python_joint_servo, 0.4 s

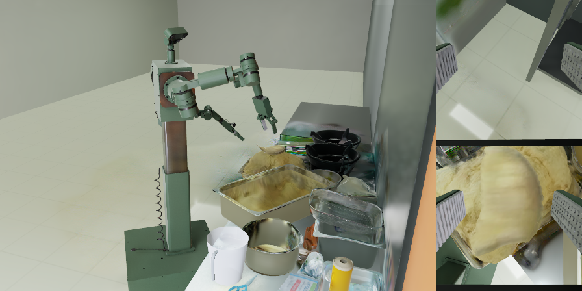R joints 16 71 148 99 79 -52 -113, 561 -213 288, 36 9 -93, 31 -95 3, 75. L joints -79 -88 107 -109 16 52 -21, 604 415 34, 73 -1 -68, 0 -100 2, 85. Torso joints 309. Base. Head -47 45. Camera -247 -2111 948, 24 91 -34, 97 -26 0
right.servo_j([0.287, 1.231, 2.575, 1.732, 1.381, -0.916, -1.976])
right.gripper.move(0.075)
left.servo_j([-1.375, -1.545, 1.862, -1.899, 0.281, 0.914, -0.362])
left.gripper.move(0.085)
torso.move(0.309)
base.move(0.000, 0.000, 0.000)
head.move(-0.816, 0.785)

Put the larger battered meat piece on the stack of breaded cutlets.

right.servo_j([0.328, 1.231, 2.575, 1.735, 1.422, -0.922, -1.996])
right.gripper.move(0.076)
head.move(-0.813, 0.783)
